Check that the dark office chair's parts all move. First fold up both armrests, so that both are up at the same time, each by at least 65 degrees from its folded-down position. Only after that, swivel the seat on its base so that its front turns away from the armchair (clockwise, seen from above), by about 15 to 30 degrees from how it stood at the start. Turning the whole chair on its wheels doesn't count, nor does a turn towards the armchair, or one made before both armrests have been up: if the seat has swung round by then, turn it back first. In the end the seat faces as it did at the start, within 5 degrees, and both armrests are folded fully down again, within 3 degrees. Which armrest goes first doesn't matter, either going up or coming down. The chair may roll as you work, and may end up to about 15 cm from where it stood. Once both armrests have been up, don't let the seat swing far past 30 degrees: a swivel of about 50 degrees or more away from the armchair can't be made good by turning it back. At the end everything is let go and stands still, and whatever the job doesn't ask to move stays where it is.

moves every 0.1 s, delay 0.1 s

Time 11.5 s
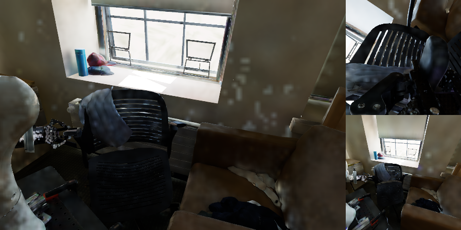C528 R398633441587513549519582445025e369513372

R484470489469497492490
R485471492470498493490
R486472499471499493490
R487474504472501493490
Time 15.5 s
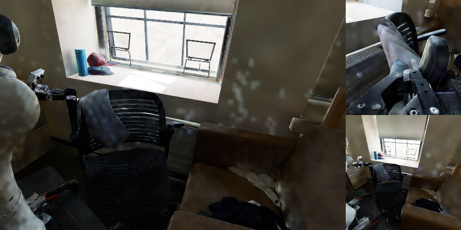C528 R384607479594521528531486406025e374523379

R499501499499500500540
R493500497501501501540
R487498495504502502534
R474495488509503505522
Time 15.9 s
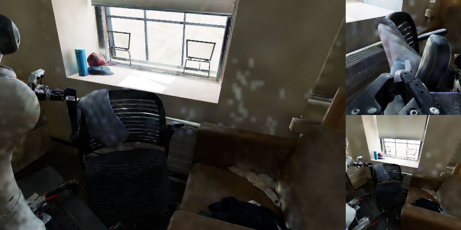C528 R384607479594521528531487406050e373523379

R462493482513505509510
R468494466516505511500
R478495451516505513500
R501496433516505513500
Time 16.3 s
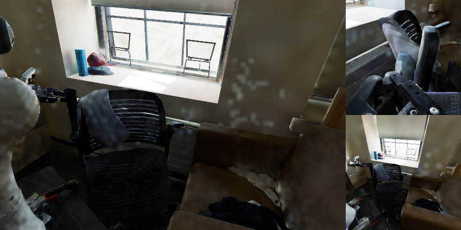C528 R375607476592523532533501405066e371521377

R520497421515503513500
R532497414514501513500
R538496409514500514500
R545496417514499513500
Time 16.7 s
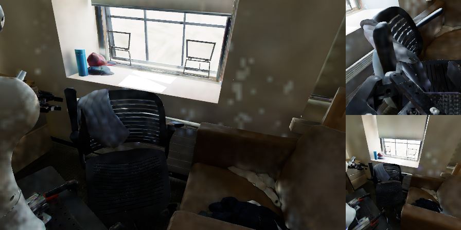C528 R378610460589526536531521407066e373508372

R549496428514498513500
R559497455513498512500
R567500478513497511500
R575502496513498511500
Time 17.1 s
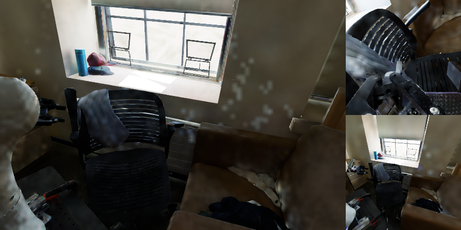C528 R392612442585530543531537412066e380493365

R578504504513499510500
R577505507513499510500
R574505508513499510500
R571504509513498510500
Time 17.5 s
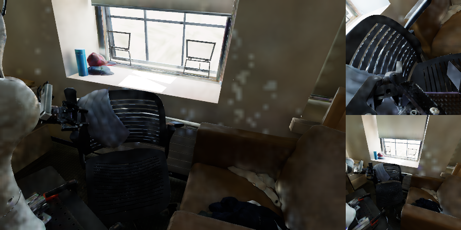C528 R416616444582531549529550419066e389488366

R569503509514498510500
R569503510514499509500
R569503511514499509500
R569505513514499509500
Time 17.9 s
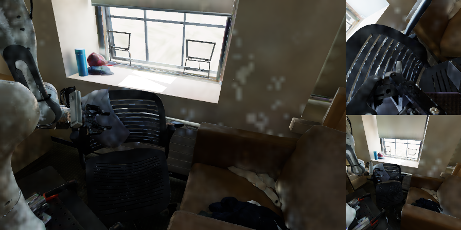C528 R440620447577531555527562427066e397488370

R569508515515499509500
R570511517515499509500
R570513518515499508500
R571515522515499508500
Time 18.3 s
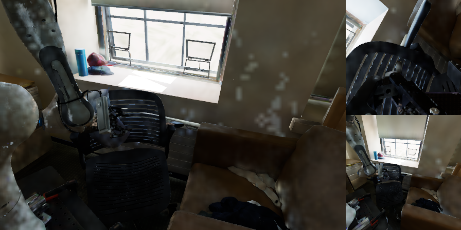C528 R462622449573530561523573436066e406490374

R571515526515499508500
R572516528515498508500
R573516529515498508500
R571516529515498508500
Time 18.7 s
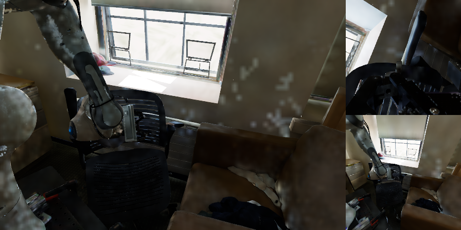C528 R485627452570528566518582446066e416496379

R569515529515499508500
R554512527513499506500
R541510525510499505500
R521505522508499503500e506521510
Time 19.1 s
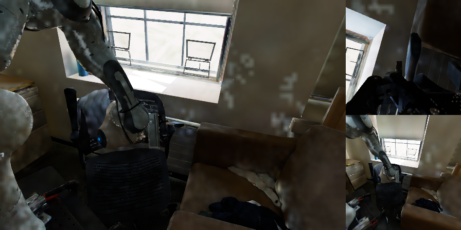C528 R505631455567525570513589456066e426504384

R508501520506499502500e498514507
R500498519505499501500
R496497518504498501500
R497496516504499501500
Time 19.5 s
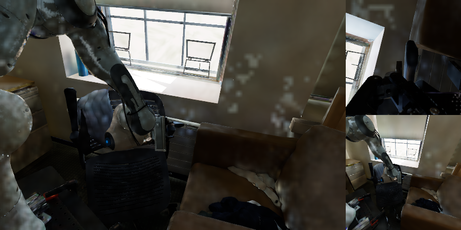C528 R509633457567525570511590458066e428508386

R498496514504499501500
R500497512503499501500
R500499508
R501500504
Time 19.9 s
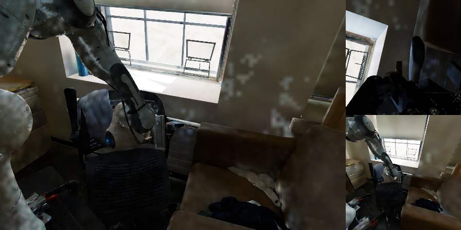C528 R509632460566523572511591460066e427508386

hold
hold
hold
hold
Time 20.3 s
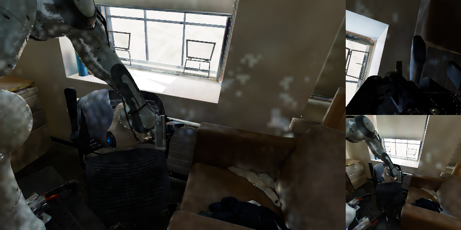C528 R509632461566523572511591461066e427509386

hold
R503500503
R506501507
R514504517
R521507524e503522509
R527510530e505529511
R530512533
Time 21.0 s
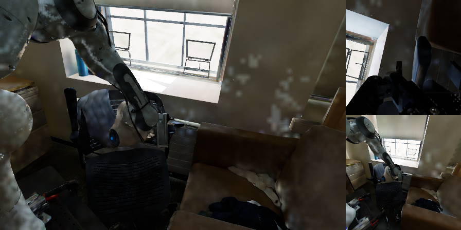C528 R512632465565523572511591461066e427511387

R524512529
R519512524
R513510514500500499460e503520506
R510507506500501499460e502513504
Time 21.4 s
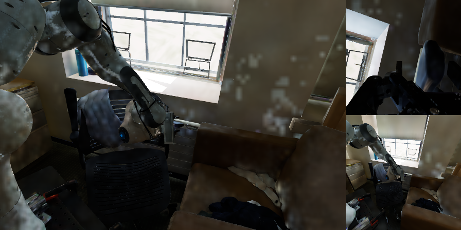C528 R518634473565523573512591461066e429518390

R507504502500501500460
R504502500500501500460
R502500500501501500465
R502499501501501500474
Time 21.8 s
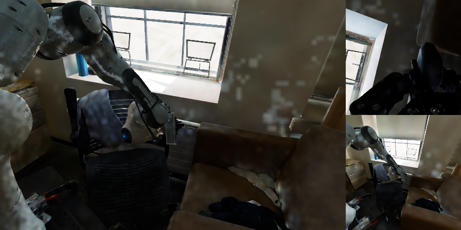C528 R520636474565523572512591460024e429521390

R502498501501501500478
R502498501501501500478
R502498501501501500478
R502498501
R502498501
R502498501
R502498501
R501497499
R500497497499502499490
R497496492499503499490
R495496487498504499490e485494500
R493495483497504499490e481492500
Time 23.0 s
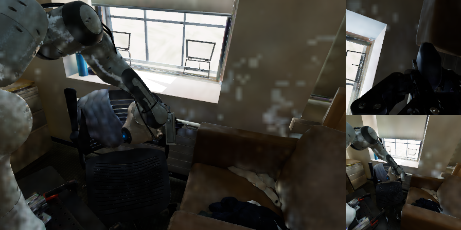C528 R520636474565524572511591460022e429521390

R491494479496504498490
R489493477496503498490
R488492474495503498490
R487491473494503498490
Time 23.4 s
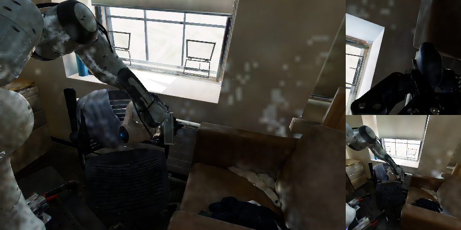C528 R519636472568525569510590458022e425521391

R486489472492503498490
R484487471490503497490
R483485470489503497490e480471491
R482483470486503497490e479469490
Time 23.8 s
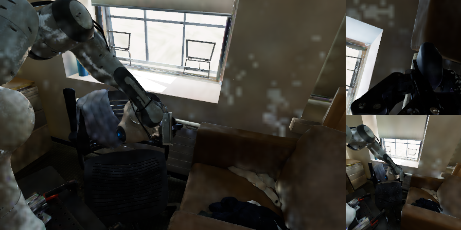C528 R518635469569526567510589456022e422520391

R481482471485503496490
R480481472482503496490
R480481473481503496490
R480480474479503496490
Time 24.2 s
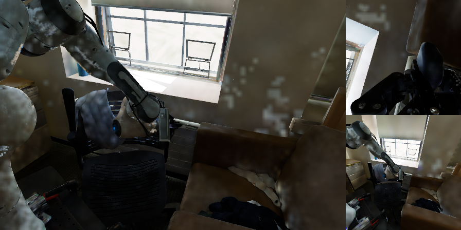C528 R516632466572530563510585448022e418516390

R480480474477503496490
R480480476474502496490
R480480477473502496490
R481479480470501496490
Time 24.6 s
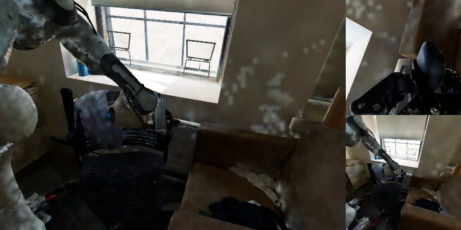C528 R514627465576537554510574434023e413512388

R481479484468501496490
R483481490468499497490
R484483495469498498490
R488488502471497498490
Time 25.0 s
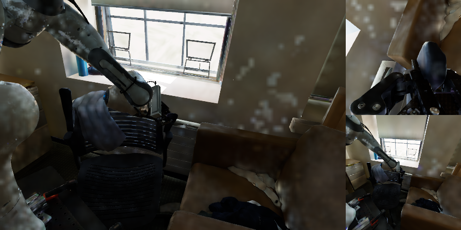C528 R510621465579546540509556417024e408509387

R491491508472496498490
R494493513473495497490
R495495515473495498490
R495497517473496498490
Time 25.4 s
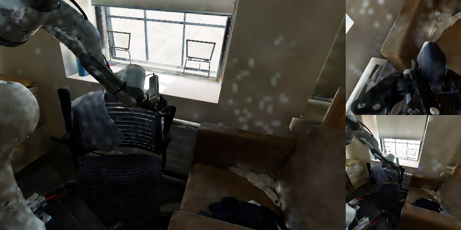C528 R509615471581551529510537408024e407508386

R495498519473496499490
R495501520473497500490
R496502522473497500490
R496504523473497500490
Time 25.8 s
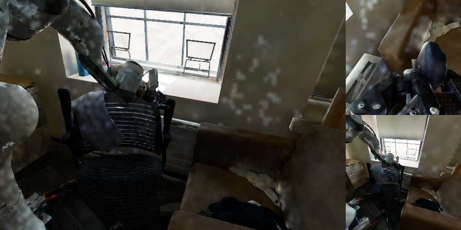C528 R508612479582554519511518402024e413507386

R496505524473497500490
R496507526472496499490
R496508526473496498490
R497509519477496499490
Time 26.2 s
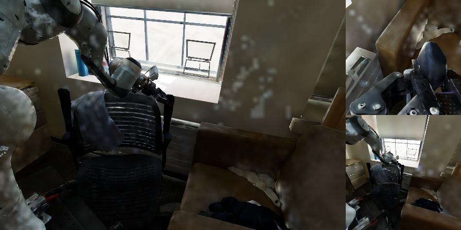C528 R507611488582556509511499401024e418512388

R498510516480496499490
R498510514481497500490
R498511513483497500490
R499511508485498500490
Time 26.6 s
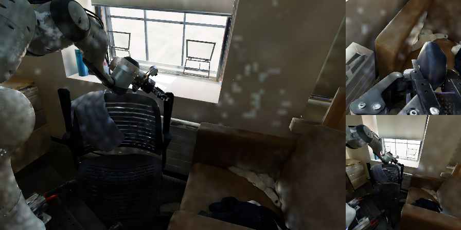C528 R506611494584555503512486402024e421520391

R499511507487498500490
R499511506488498501490
R499511506488498501490
R499511506488498501490
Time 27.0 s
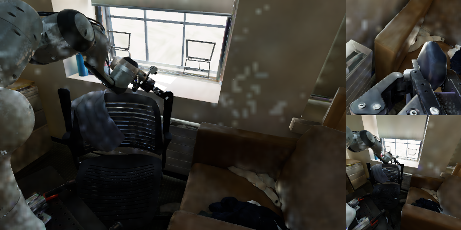C528 R506611497584554499513479403024e422526392

R499511506488498501490
R499511506488498501490
R500511504492499502490
R500510501496499502490
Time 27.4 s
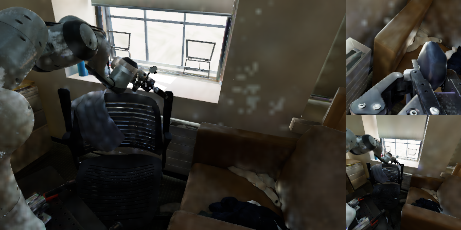C528 R505611499585553497513474404024e423531393

R500510499502499503490
R500510498506499504490
R500510497506499504490
R501510495503498503490
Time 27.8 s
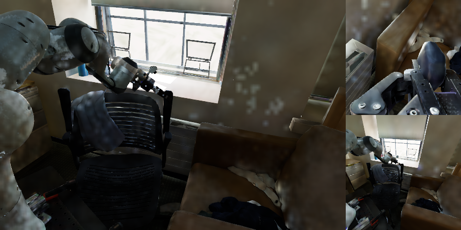C528 R505611501584554499513477403023e424533394

R501510491500498503490
R501510489498499502490
R501510489498499502490
R501510489497499502490
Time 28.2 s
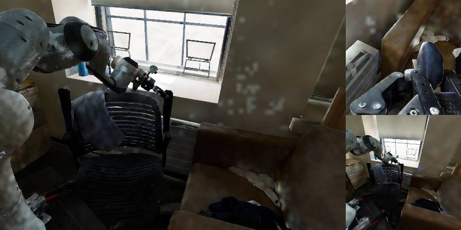C528 R505611502584555501513481403022e424531393

R501510489497499502490
R501510489497499501490
R501510489497499501490
R501510489497499501490
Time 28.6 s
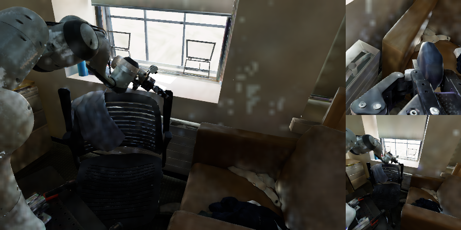C528 R505611502583555502514482403022e424530393

R501510489496499501490
R501510489496500501490
R501510489496500501490
R501510489496500501490
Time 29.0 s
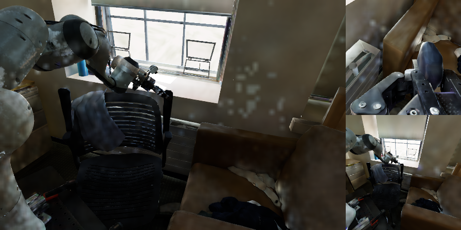C528 R505611502583555502515482403022e424530393

R503506494500501501490
R506502499504503502490
R506501499508503502490
R506501498513502503490
R506501498516502503490
R505500496517501504490
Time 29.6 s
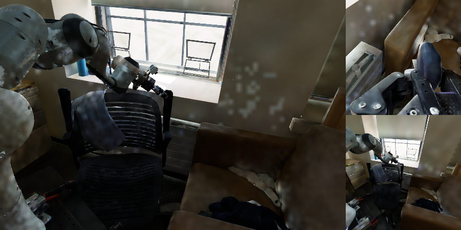C528 R505611502583556505514488402023e424528393

R504500498513503503490
R503499500508506502490
R502499502506510501490
R501500504506514501490
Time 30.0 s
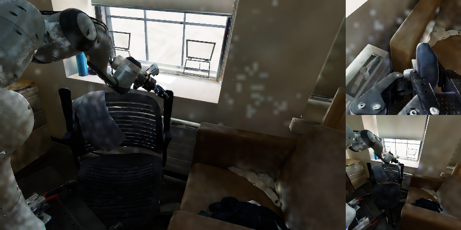C528 R506611502582557509514496401024e424525392

R501501504505517501490
R501503505504519501490
R502505502504518501490
R503505500503517501490
